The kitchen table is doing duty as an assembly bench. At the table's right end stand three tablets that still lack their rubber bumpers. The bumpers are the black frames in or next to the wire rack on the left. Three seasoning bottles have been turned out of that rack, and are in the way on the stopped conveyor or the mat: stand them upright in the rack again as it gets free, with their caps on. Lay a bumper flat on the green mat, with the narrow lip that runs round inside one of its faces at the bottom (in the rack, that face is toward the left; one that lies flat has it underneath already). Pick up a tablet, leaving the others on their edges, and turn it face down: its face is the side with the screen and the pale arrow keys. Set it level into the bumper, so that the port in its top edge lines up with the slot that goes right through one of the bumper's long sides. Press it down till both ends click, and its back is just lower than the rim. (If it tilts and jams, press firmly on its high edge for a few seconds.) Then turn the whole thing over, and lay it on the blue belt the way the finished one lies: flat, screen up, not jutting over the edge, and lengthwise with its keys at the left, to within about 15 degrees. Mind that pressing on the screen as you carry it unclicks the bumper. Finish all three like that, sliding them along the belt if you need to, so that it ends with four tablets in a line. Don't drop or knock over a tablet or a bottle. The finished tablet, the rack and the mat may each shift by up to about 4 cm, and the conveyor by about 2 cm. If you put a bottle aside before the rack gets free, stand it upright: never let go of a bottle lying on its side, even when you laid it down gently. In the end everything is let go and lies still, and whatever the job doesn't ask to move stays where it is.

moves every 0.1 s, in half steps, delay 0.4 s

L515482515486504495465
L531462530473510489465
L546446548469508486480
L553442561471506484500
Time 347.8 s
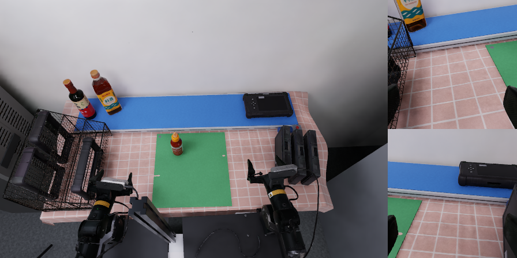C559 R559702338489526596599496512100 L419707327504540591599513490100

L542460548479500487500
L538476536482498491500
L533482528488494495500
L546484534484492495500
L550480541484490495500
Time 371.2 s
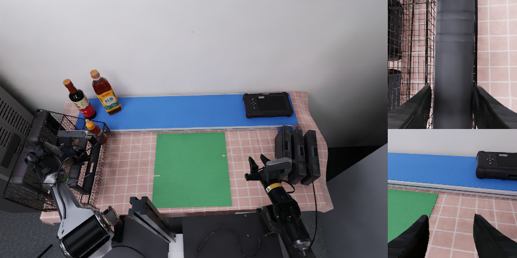C559 R552703341478536590597505522041 L388689336489592539599512500038

R432486531485486519500 L556422497526506505490
R449484523489490515500 L542438494520504503490
R443486525489490515500 L550456503516506495490
R430490528485486517500 L562470509515510487490
R420490530483484519500 L573472516517514481490
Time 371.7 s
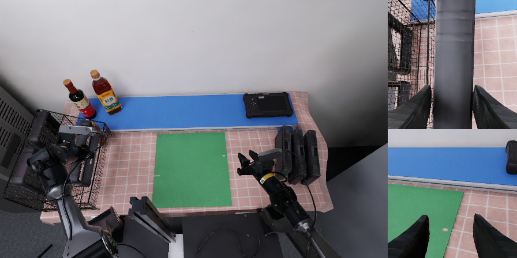C559 R541702344464543583593516532041 L395675336483584551598520499038

R416488532483484521500 L569480524515514477490
R414490532483482521500 L564492531515512475490
R410492529483480521500 L560502535513512475490
R433492519487484515500 L541502524509508480490
R431494518487484515500 L539506526509508480490
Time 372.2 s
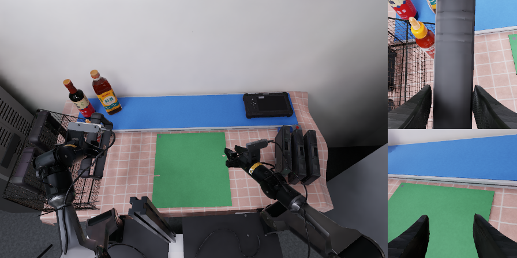C559 R528702349453548574588530536041 L407670339494580560599514492038

R427496522485484515500 L544512530511512481490
R413494525483482519500 L554518537513516479490
R433494517487486513500 L541510528511510485490
R431496514487486513500 L545510528511510483490
R425498518485484513500 L554512531509512478490
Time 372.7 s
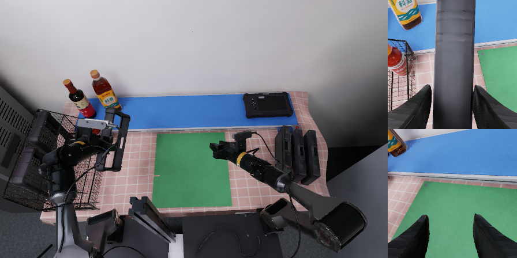C559 R513702354441551563581544539041 L418672345512575565599499484038

R413498524481480517500 L566518537509514474490
R437496515487486513500 L547508526509510482490
R437496513487486513500 L549506527509510482490
R431496516485484513500 L559508529511512481490
R423494520483482515500 L568510532511512479490
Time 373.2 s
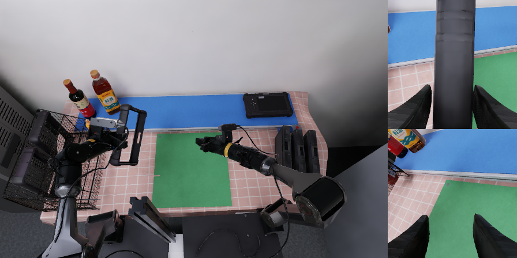C559 R498702359431551551572556541041 L429677352529569567595486474038

R437496513485486511500 L555506527509510480490
R445496509487488509500 L529496516507504488490
R451498509489488509500 L512490507504502494490
R455496510489488509500 L504488500
R462496506492490508500 L502488498
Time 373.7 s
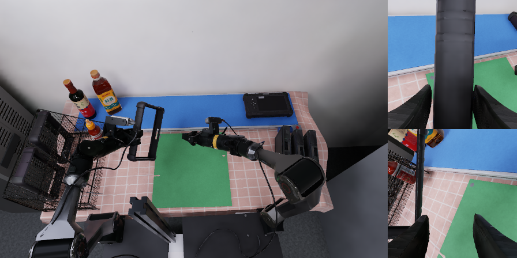C559 R485702363422549538562567540041 L441683359544561566590473465038

R470496504494492506500 L502488498
R474498505496494504500 L502488498
R476498505496494504500 L502490498
R476498503496494504500 L502490498
R476498503496494504500 L504490498
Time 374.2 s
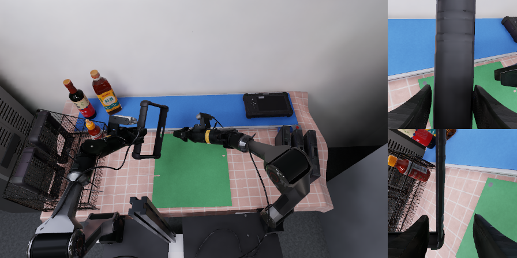C559 R476702365417547530555574539041 L443683360546559566589471464038

R478498503496494504500 L504492498
R484498501 L502492500
R490498499 L500494500
R494498500
R494498500
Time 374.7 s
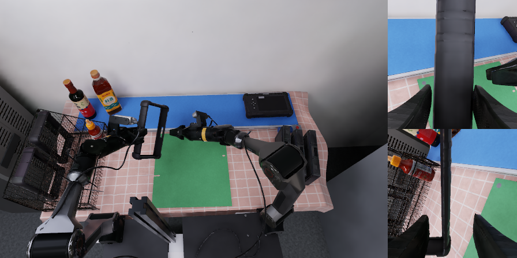C559 R473702366415546526552576538041 L444683360547559566588471464038

R494498500
R494498500
R496500498
hold
hold
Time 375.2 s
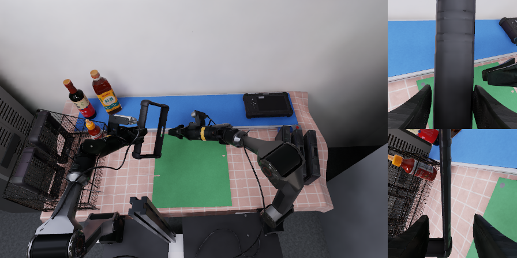C559 R472702367414545525551577537041 L444682360547558566588471463038

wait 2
R486506507
R471514515498502502500
R475512513
R475512515500502502494
R477512517500504500494
R475512517
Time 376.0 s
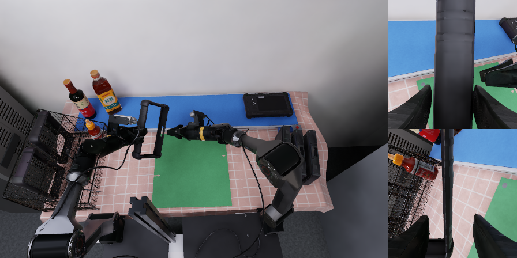C559 R470702367414545523551577538041 L444682360547558566588471463038

R485508513
R489508513502504498490
R491508514502504498490
R489508513502504498495
R489508513
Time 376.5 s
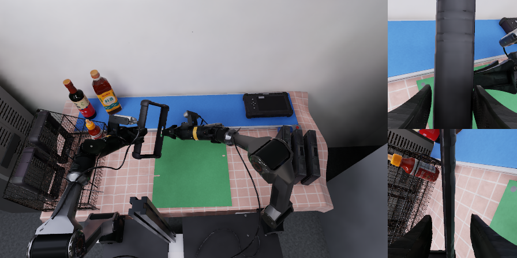C559 R464705368413544522549579537035 L444682360547558566588471463038

R487508513
R489508513
R495506512
R501504510
R504502508500504500474
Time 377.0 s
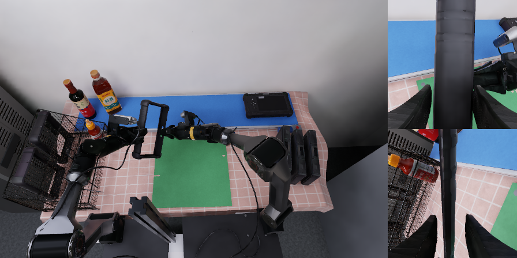C559 R460706369413544522549578538026 L444682360547558566588471463038

R504502508500504500474
R504502508500504500489
R504500506500504500495
R504500504500504498495
R504500504500502498495
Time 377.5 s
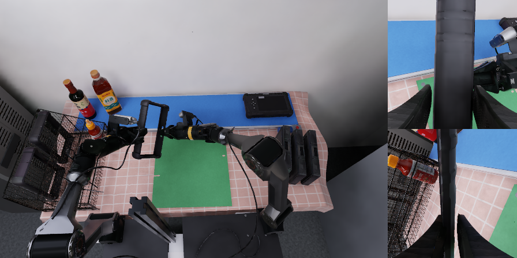C559 R459707370413544522550578538009 L444682360547558566588471463038

R504502504
R504500504
hold
hold
L500502500500500500528
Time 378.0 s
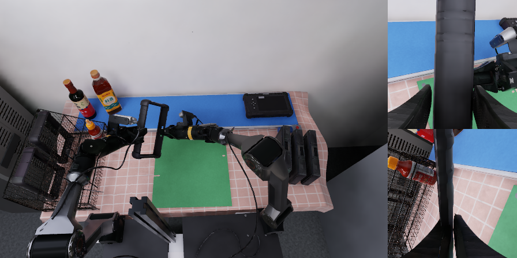C559 R459707370413544523550578537005 L444682360547558566588472463038

L500502500500500500528
L500502500500500500523
R498496498 L500502500500500500505
R496494496
R496494496
R496494496
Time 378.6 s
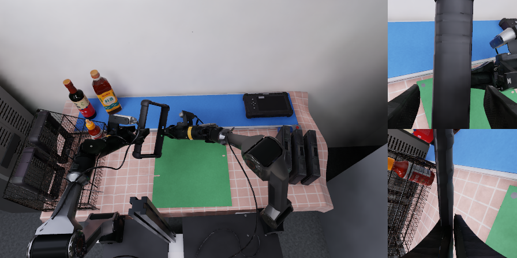C559 R460708371414546524552577537006 L444682360547558566588471463062

R496494498 L489490483
R496496498 L478478469
R498496498 L472468457
L473468451
R511512487492514496495 L482478467
R523526475482528491495 L493490484
R534540464475538485495 L496498496
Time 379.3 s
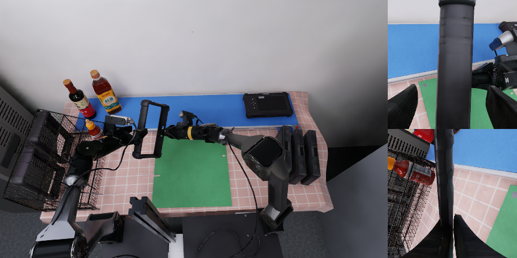C559 R459708370414545523551578537005 L441679358547557568588471464065

R540546460473540481495
R544544460473540481495
R548542460471540480495
R548538458471540480495
R550536457469540480495
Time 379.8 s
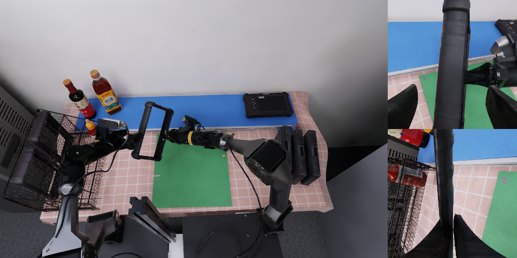C559 R462711366420551530558579521005 L439676353548557567588470463065

R552534455469538478495
R555534453467536478495
R557536453465534478495
R559536453463536480495
R561534453463534480495
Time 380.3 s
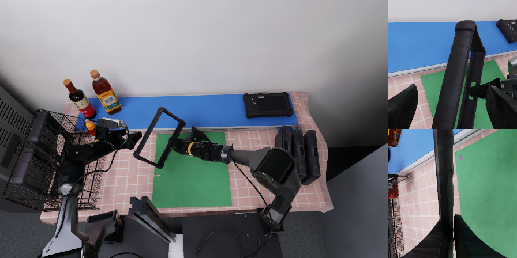C559 R470717358436566539568572488005 L438675353547558567588471463065

R561532451461532478495
R561526451459530478495
R561522453459528480495
R554514455459526482495
R554508457459526484495
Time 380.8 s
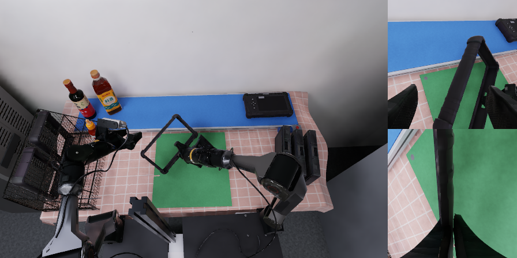C559 R480722350454581535568558455005 L439675353547558567588471463065

R556508459459526484495
R558510457459526484495
R558514457457526482495
R556516457457526482495
R540512468469518486495
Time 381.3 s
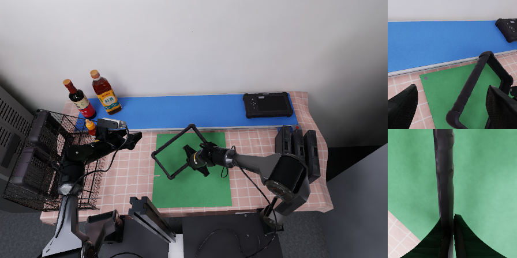C559 R490725341469593518560534428005 L439675353547558567588471463065

R527526475479510489495
R519536481484506491495
R519542483486506491495
R519542485488504493495
R519538487490504493495
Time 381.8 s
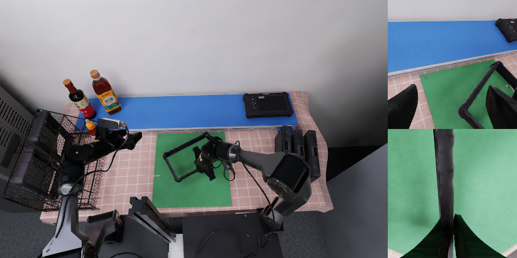C559 R499726335479598500549511413005 L439675353547558567588471463065

R517532487492502494495
R517530487492502494495
R517530487490502493495
R517532487490502493495
R517528487492500494495
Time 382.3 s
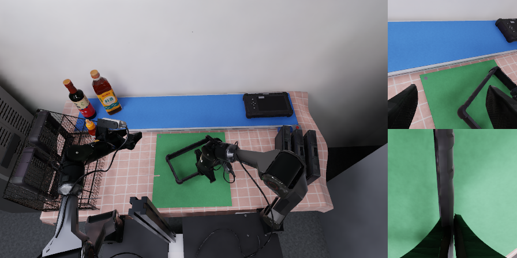C559 R500731333480598496545505411005 L439675353547558567588471463065

R515522487494500494495
R515516489494498494495
R515514489494498496495
R515512489494498494495
R513512489494500494495
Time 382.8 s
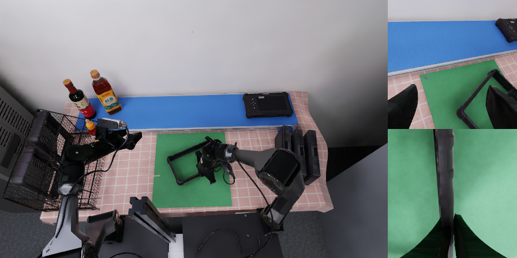C559 R501734333481598494544503410005 L439675353547558567588471463065

R511510489494500496495
R508508492
R506504494
hold
hold
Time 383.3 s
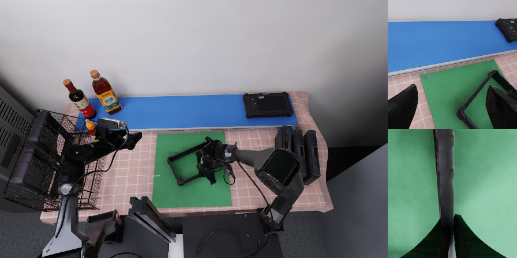C559 R501735332482598493544502410005 L439675353547558567588471463065

hold
R500500500500500500530
R500500500500500500530
R500500500500500500521
hold
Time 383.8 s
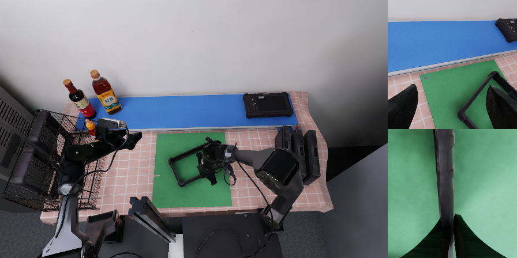C559 R502736332483598492544501410005 L439675353547558567588471463065

hold
hold
hold
R514458505502494498500
R528418509502490498500
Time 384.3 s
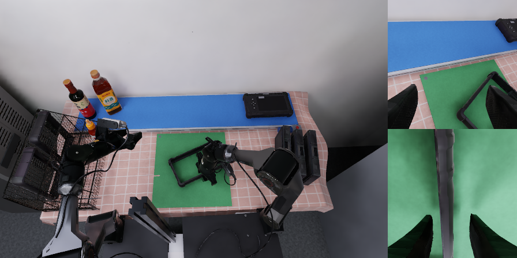C559 R502736332483598492544501410034 L439675353547558567588471463065

R549414521506482496500
R565434529508476494500
R576454532510472493500
R578462532510470493514
R580466532512470493514
R585472530510470493507
R587472529510470493500
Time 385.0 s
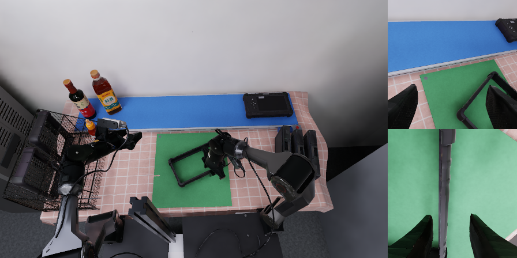C559 R510725334485599492551500414034 L439675353547558567588471463065

R585470526510468493500
R585468526513468491500
R585468524513468491500
R585470524513470491500
R585470524511470489500
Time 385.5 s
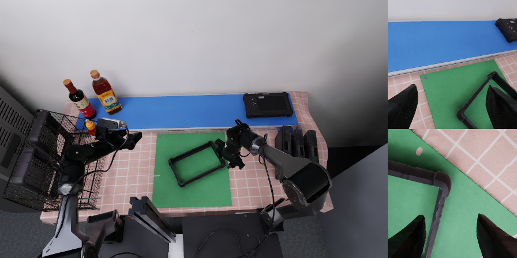C559 R527718341489599496566504425047 L439675353547558567588471463065

R585470526513470489500
R585468528513468489500
R584464532514468491500
R583458530517468489500
R583454528517468489500
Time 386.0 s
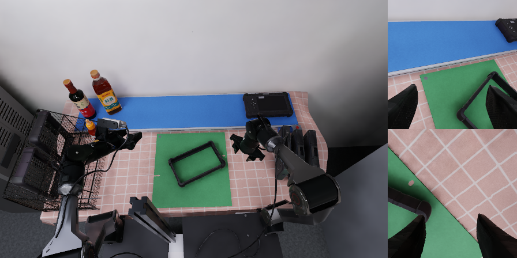C559 R544713346494600500580505440048 L439675353547558567588471463065

R583452528517470489500
R557464521513478491500
R559474517509480490500
R569478518507478490500
R579480518507476490500
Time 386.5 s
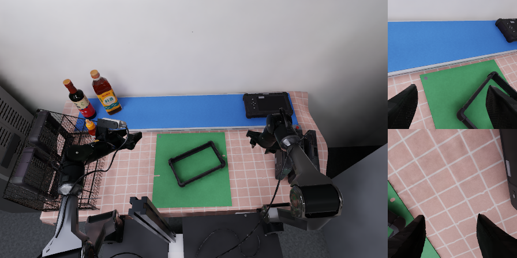C559 R561707351498600507590505457048 L439675353547558567588471463065

R557486515504482492500
R548496510502486494500
R544500508500488496500
R542502508500488496500
R536502510500490496500
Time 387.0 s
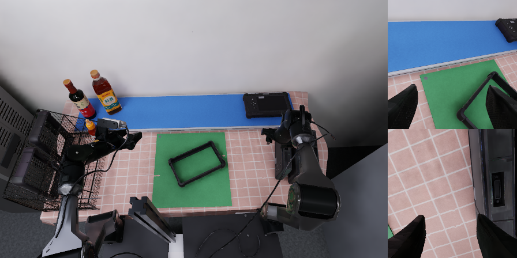C559 R575703353502599512596502471048 L439675353547558567588471463065

R528500509502492498500
R523500511502494498500
R521498513504494498500
R521498513504496498500
R521498515504496498500
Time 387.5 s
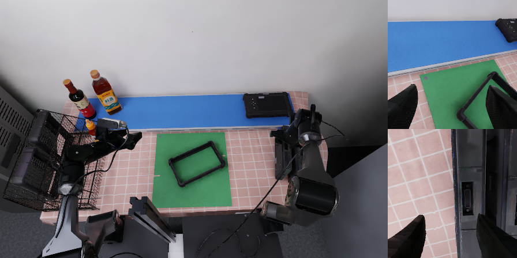C559 R583705353503600509598499478048 L439675353547558567588471463065

R521496515504496496500
R515496517506496496500
R509494516506498496500
R507494514506500498500
R507494514
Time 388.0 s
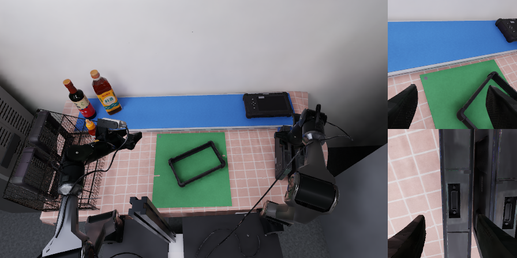C559 R587706352502600508598499481048 L439675353547558567588471463065

R507494514
R505494514506500498500
R503494512
R504496508
R502498504
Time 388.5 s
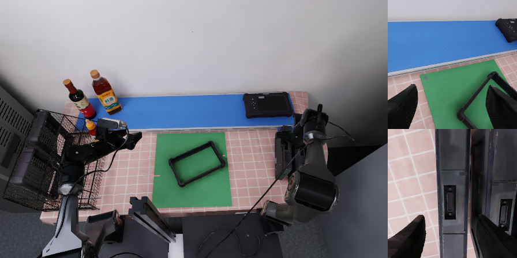C559 R588706352503600508598499482048 L439675353547558567588471463065

hold
hold
hold
R500516504496500500500
R502534506494498500500
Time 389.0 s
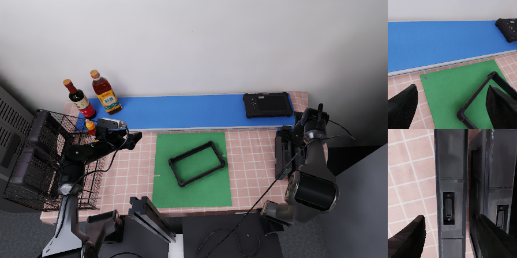C559 R589705354503599511598499482048 L439675353547558567588471463065

R500546506494498500500
R498552502
R496556498
R496556496
R496540496
R496522494
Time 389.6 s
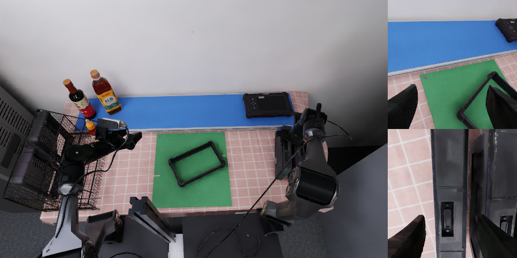C559 R589709356503600509598499482048 L439675353547558567588471463065

R496510494
R496506492
R496506492496500500460
R496506492496500500460
R496506494496500500466
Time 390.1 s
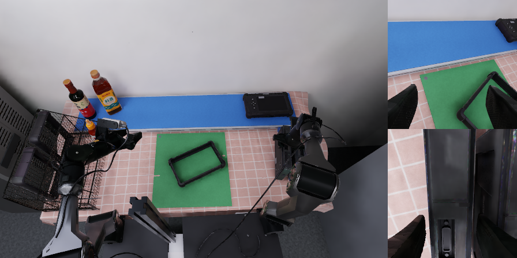C559 R589717356503600509598499482048 L439675353547558567588471463065

R496506494496498500465
R496506494496498500465
R498506494
R498506494
R498506494
